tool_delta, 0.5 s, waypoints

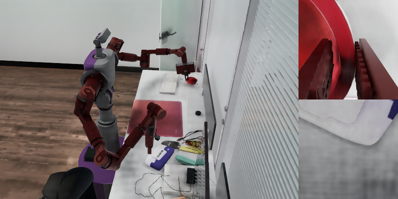R 8 1136 1158, -1 100 0, -13 0 -99, 92. L 346 1205 2087, 20 98 -3, -97 20 11, 13. Camera 1264, 0 56 83, 100 0 0

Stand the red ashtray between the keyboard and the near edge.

R501498499 L501581463501510548487
